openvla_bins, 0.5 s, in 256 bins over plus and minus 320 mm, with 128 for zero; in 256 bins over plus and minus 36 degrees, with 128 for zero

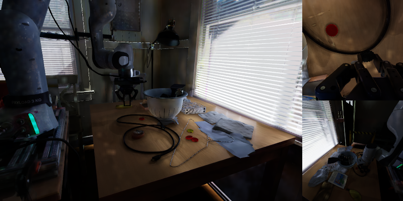R -146 21 961, -2 94 35, -99 3 -13, 31. Camera 373, 1 -96 -28

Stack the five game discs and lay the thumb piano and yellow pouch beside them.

122 138 153 153 128 130 0
